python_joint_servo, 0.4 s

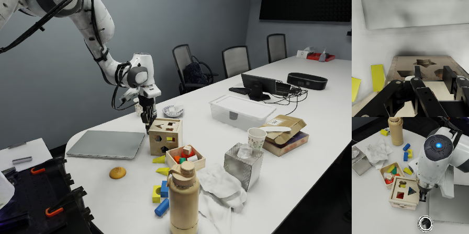R joints 15 46 0 -102 -3 149 66, 627 170 135, 1 0 -100, 76 65 1, 36. Camera 126 -650 646, 57 69 -44, 77 -64 -1
arm.servo_j([0.261, 0.808, -0.002, -1.773, -0.050, 2.597, 1.144])
arm.gripper.move(0.036)

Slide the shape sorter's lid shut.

arm.servo_j([0.245, 0.843, 0.010, -1.722, -0.050, 2.565, 1.140])
arm.gripper.move(0.037)
